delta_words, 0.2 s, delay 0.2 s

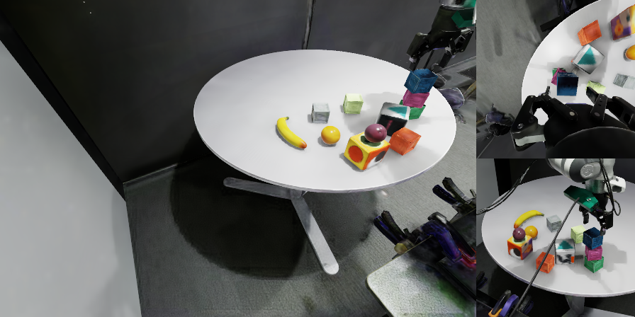R 552 356 692, 1 100 -1, -100 1 -4, 88. Camera 533, -6 71 70, 100 8 0

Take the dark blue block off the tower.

R left 1 down 37 tipaway 0 open 1
